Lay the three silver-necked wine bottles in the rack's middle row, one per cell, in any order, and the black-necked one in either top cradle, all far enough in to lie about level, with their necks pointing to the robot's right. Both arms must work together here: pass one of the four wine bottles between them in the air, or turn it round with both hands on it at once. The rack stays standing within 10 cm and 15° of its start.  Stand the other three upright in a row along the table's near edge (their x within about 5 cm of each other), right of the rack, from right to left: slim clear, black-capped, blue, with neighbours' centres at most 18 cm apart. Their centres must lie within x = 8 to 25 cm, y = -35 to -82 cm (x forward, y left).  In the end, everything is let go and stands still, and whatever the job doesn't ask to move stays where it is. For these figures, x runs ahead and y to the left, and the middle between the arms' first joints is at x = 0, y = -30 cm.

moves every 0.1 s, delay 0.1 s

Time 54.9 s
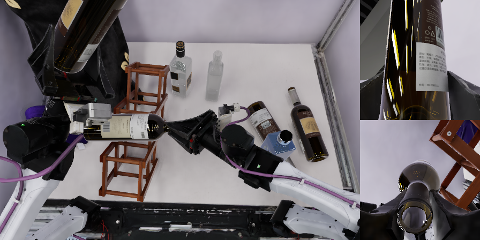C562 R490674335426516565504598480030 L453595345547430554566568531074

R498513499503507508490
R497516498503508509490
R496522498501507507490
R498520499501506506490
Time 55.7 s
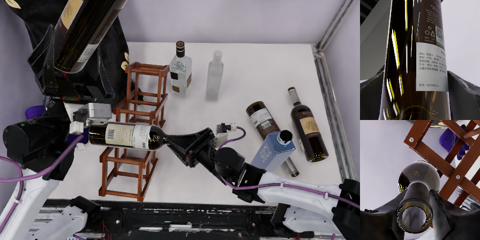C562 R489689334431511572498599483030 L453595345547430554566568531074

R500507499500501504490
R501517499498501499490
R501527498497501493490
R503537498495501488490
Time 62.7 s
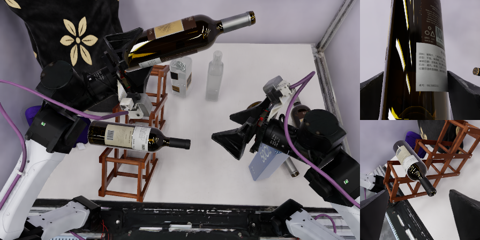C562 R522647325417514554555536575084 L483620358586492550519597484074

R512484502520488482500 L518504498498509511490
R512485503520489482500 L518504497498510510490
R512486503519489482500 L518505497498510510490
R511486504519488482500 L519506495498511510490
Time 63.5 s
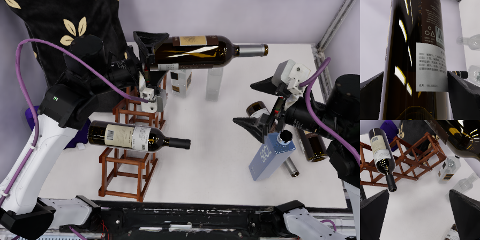C562 R532632331416520550547483587084 L493630362591517538495595471074

R505493513518487484500 L521506486496515508490
R502499509512489488500 L516501486498513505490
R501502509509491490500 L515500485498513504490
R500504508507492492500 L513499484498512504490
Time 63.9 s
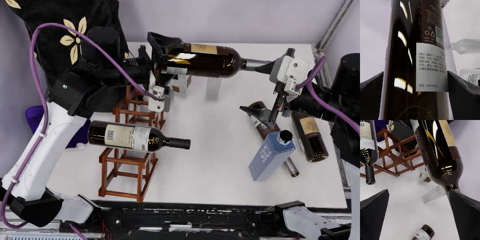C562 R534629337415524547535461585084 L498635362591527530483593466074

R501498507508493493500 L514497484499513503490
R501498506506494494500 L514496484499512502490
R499502506503495496500 L511496484499511501490
R498506506499497498500 L509495485499510500490
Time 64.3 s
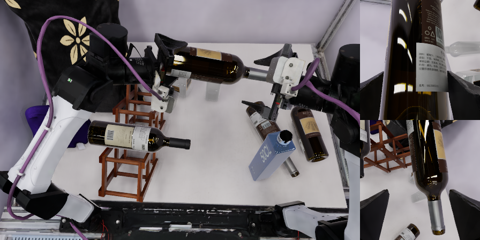C562 R534628340415526545528451582084 L501637361591533525477591465074

R497508506 L508492485500510499490
R497508508497499500500 L508491486500510499490
R497508509497499500500 L508490486500510498490
R497508508497499500500 L508490486500509498490
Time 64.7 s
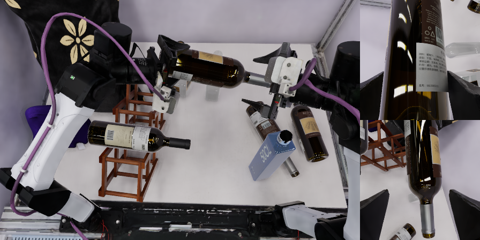C562 R534628341415527544527449582084 L502638361591536523474589464074

R497507507497500500500 L507490485500508497490
R497507506497500500500 L506489485501508497490
R498507505497500500500 L506488486501508496490
R499507506496500500500 L505488487501508497490
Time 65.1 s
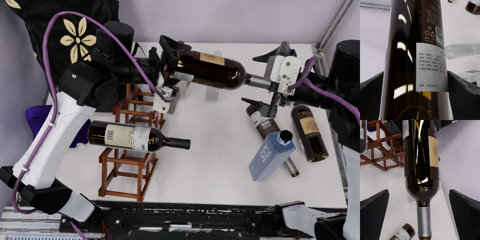C562 R534628342415527545526449582084 L502639361591537521473589463074

R499506505497500500500 L504488488501507497490
R499505504 L503490490501506497490
R499502500 L503496493500504498490
L502501497
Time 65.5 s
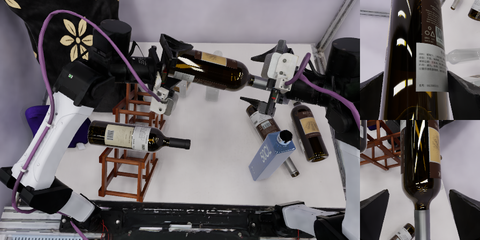C562 R534630344415529544526451583084 L503635358593534517473590466074

R500498498 L500502500
R500498498 L500503501
R500498498 L499503501
R500498498 L499503501
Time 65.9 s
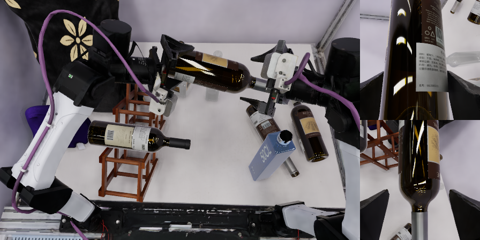C562 R534630344415529544526451583084 L504635357593533515473590466074

R500498498 L499503501
R500498498 L499503501
R500498498 L499503501
R500498498 L499502501
R499498498
R499498498
R500498498
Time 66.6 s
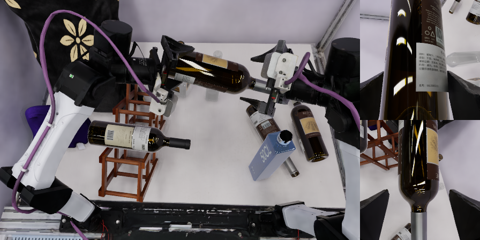C562 R534630344415529544526451583084 L504636357593534515473590466074

R496503510503501500500
R492509521506503500500
R489516524505503500500
R488521524503502500500
R490517522503502500500
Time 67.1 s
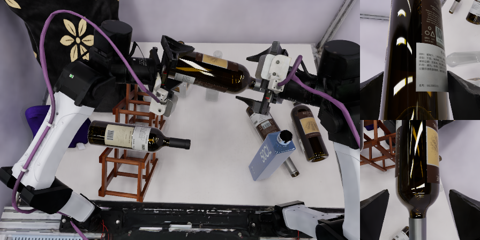C562 R531635347415527544527450582084 L504636357593534515473590466074

R491515520502502500500
R491512516502502500500
R492511514
R494510512
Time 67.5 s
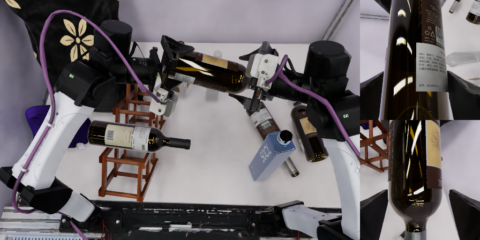C562 R529638351415527545527449582084 L504636358593534515473590466074

R495510510
R495510509501501499500
R495511508
R495511507500500498500
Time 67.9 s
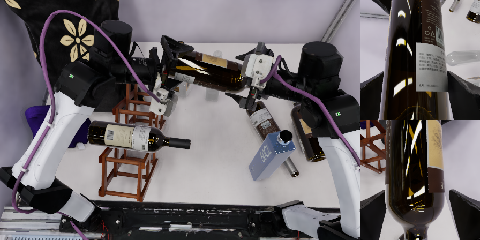C562 R528641353415526545527449582084 L503636358593534516473590466074

R496511506
R497509504
R497510503499500498500
R497510503
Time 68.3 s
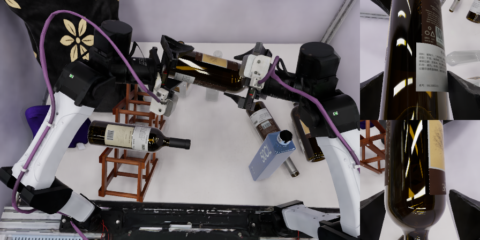C562 R527642354414526544527449582084 L503636358593534516473590466074

R498509503
R498509503
R498509503
R498509503
R498507503
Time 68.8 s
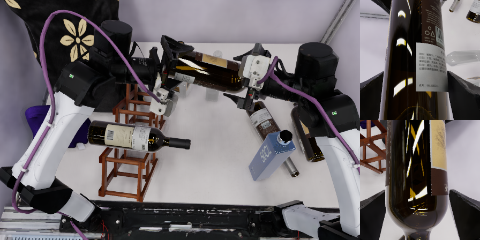C562 R527643354414527544526449582084 L503636358593534516473590466074

R499504503
R500502503
R500502503500501499460
R500502502500500499460
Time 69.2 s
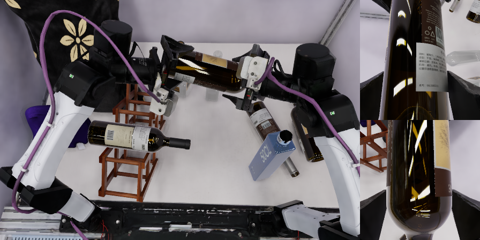C562 R526644354415528544526449582079 L503636358593534516473590466074

R500502502499500500460
R500501501499500500460
R500501501499500500460
hold
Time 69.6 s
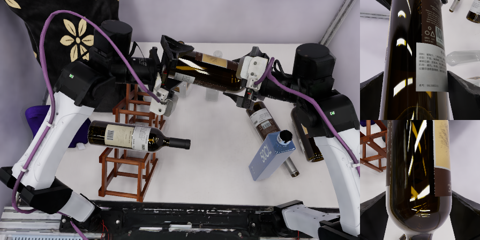C562 R526644354415528544526449582074 L503636358593534516473590466074

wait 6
R500495500502500500490 L500506500498500502490
R499489500505499501490 L500514500495499503490
R499483499507499502490 L499521501493499505490
R498477498509499503490 L498527500490498507490
R498474498511498504490 L498530500489498508514
R498471498512498504490 L498533500488498508511
